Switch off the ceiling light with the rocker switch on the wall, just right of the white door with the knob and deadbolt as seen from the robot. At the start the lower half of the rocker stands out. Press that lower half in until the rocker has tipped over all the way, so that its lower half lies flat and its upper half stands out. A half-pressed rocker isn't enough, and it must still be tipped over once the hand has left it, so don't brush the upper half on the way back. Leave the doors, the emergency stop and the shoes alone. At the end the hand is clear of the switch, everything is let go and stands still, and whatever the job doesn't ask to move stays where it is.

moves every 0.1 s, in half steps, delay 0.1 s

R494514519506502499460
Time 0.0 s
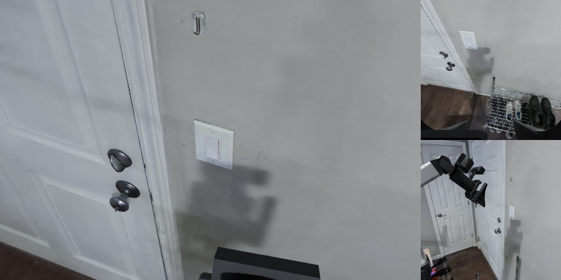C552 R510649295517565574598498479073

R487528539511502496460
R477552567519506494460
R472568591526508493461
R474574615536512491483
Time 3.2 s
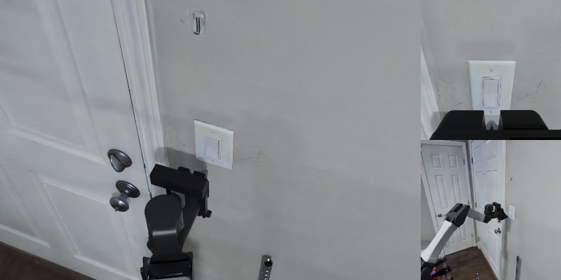C552 R496700388537503593593498463000

R500490504
R500490504
R500492504
hold
hold
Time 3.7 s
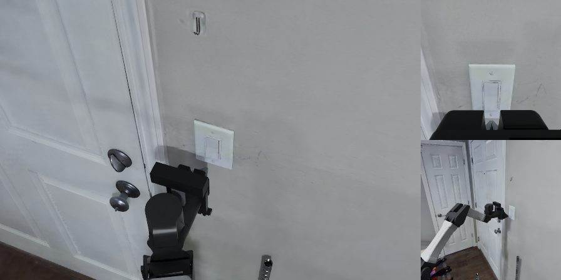C552 R496699389537502593593498463000

R501504502
R501504502
hold
R501504502
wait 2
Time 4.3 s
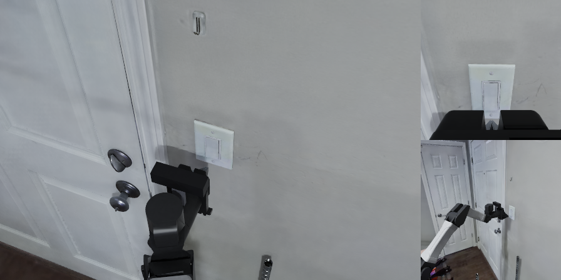C552 R496699389537502593593498463000

hold
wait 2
R502498504
R503496510
R504496511
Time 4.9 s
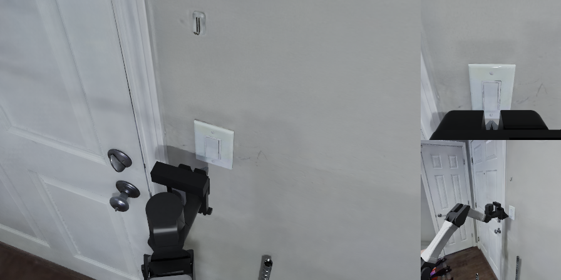C552 R496699390537502593593498463000

R507498512
R507502512
R507504512
R505506513
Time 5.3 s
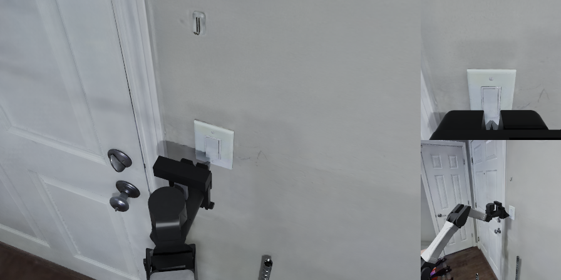C552 R498698392537501593593499463000

R505504513
R502504512
R503504510
R503506510
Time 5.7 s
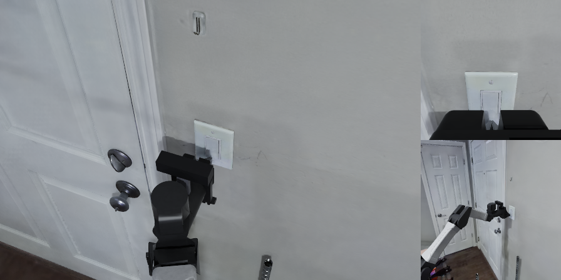C552 R498697394537501593593499463000

R504506511
R505506513
R504506511
R506506511
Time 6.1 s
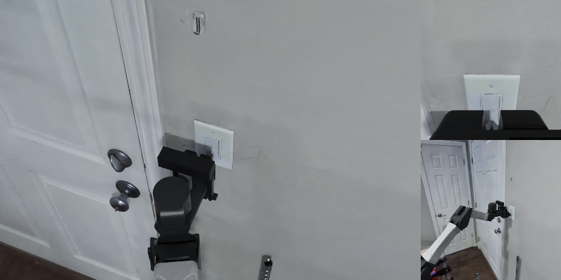C552 R499697396537501593593499463000

R506508511
R505506513
R500500500
R500500500500500500500
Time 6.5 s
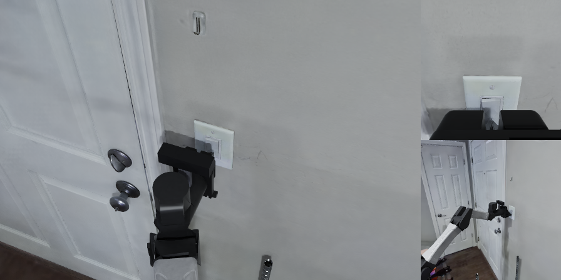C552 R499697397538503592592498462000

hold
hold
R492500477503498501540
R484500454503498501540
R471500418500498500540
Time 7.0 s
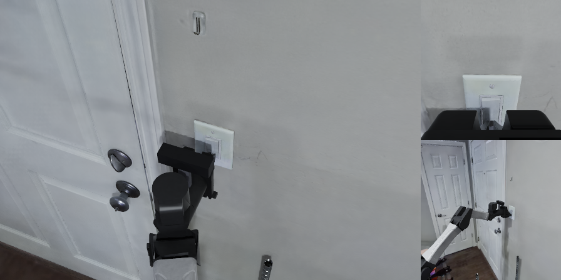C552 R499700396538504592592497462017

R459462397507500501540
R456416399520500503528
R448384410530500504518
R460384435532502505500
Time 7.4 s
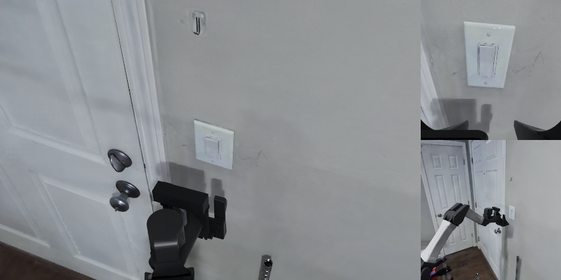C552 R496711379537514592593492464074

R477408449527504503500
R491434471520506503500
R497454479513506502500
R501458486511506503500
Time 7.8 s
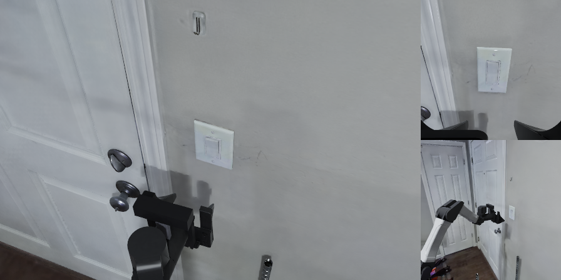C552 R491703373535507593594495465074

R502458487511506503500
R502458487511504503500
R501458486511504503500
R501460490510504501500
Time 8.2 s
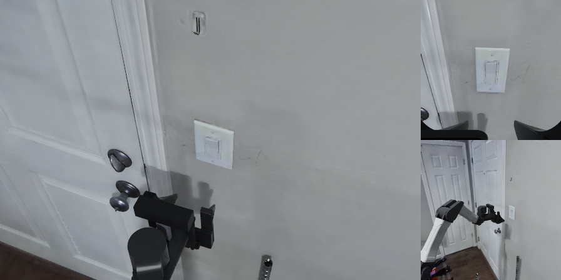C552 R491702373536506593593495464074

R500464496510502501500
R497478499507502501500
R495496498
R495508498
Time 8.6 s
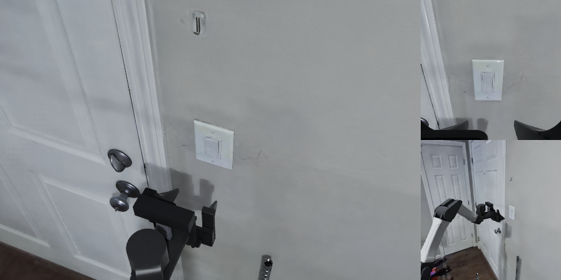C552 R492696372538501592592498462074

R497512499
R500512500
R502512499
R502510499
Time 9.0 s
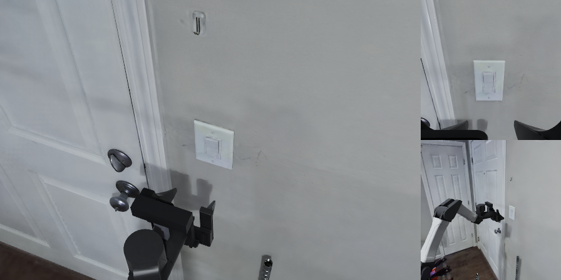C552 R491696372538501592592498462074

R502510499
R501508502
R501508502
R501506502
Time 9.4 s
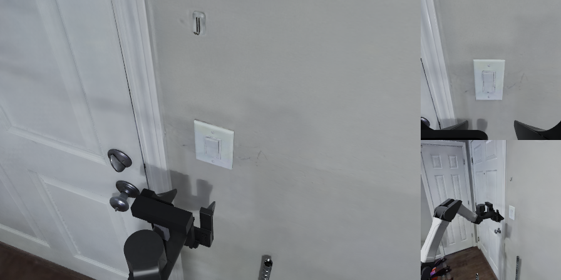C552 R491696372538501592592498462074

R501506502
R500506500
R500506500
R500506500
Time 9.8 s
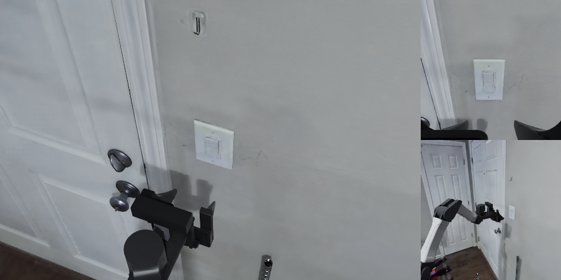C552 R491696372538501592592498462074

R500506500
R498506501
R498506501
R498506501
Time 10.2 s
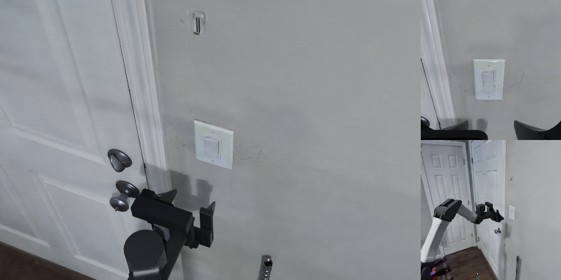C552 R491696372538501592592498462074

R501504502
hold
hold
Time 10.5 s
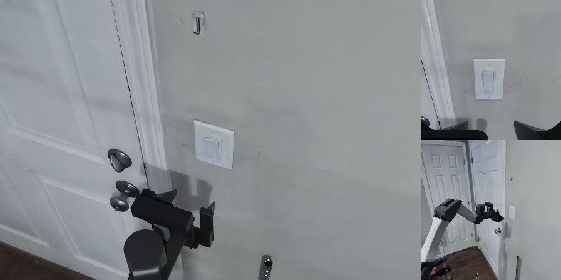C552 R491697372538502592592498462074

done
